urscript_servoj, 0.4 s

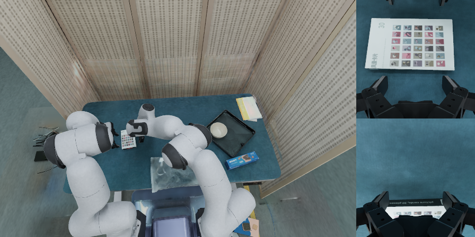R joints 34 45 4 -95 25 146 50, 537 207 30, -7 31 -95, -98 -19 1, 85. L joints 7 29 11 -125 -50 138 92, 510 353 26, 7 -43 -90, -98 -21 2, 85. Camera -80 -40 1192, 55 -2 -84, -4 -100 0
servoj([0.5884, 0.7910, 0.0780, -1.6642, 0.4348, 2.5437, 0.8764]) # right
rq_move(1) # right
servoj([0.1214, 0.4997, 0.1980, -2.1877, -0.8697, 2.4060, 1.6065]) # left
rq_move(0) # left

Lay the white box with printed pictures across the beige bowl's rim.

servoj([0.5742, 0.8652, 0.1013, -1.5890, 0.4439, 2.5472, 0.8440]) # right
rq_move(0) # right
servoj([0.1375, 0.5316, 0.1750, -2.1740, -0.9184, 2.4314, 1.6511]) # left
